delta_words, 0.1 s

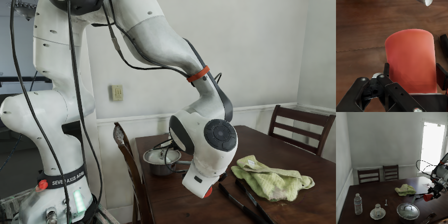R 105 390 570, 0 77 64, 99 -8 10, 66. Camera 498, -1 22 98, 100 3 0

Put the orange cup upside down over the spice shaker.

R left 21 up 52 away 62 tipnear 12 ccw 3 tipright 4 close 40
